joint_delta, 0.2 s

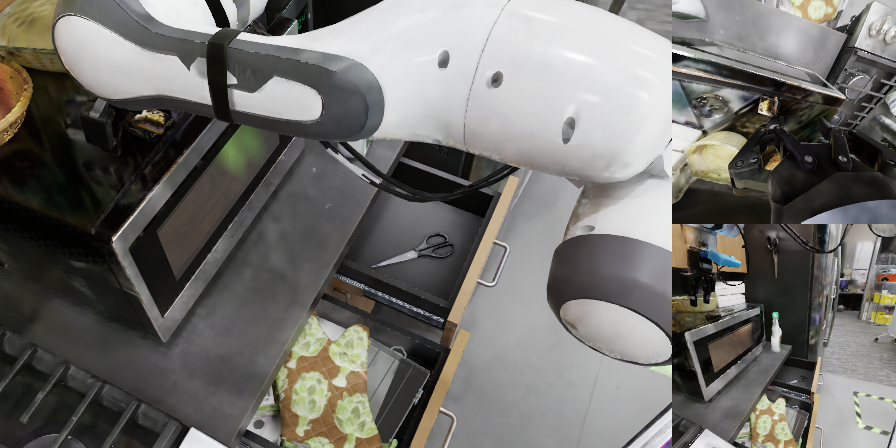R joints 29 31 -9 -66 11 111 -21, 708 316 383, 19 16 -97, -63 78 1, 63. Camera 144 437 964, 44 -34 -83, -61 -79 0

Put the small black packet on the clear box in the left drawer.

R499503469488493523582503
